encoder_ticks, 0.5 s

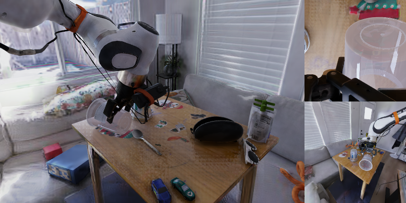R joints 2 -3 0 -124 27 114 -111, 503 112 61, -9 42 -90, -98 -20 0, 89. Camera 133 -449 392, 65 66 -38, 71 -71 -3
2071,2017,2046,642,2360,3341,781,89

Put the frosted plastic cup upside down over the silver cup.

2070,2010,2045,639,2360,3339,781,89
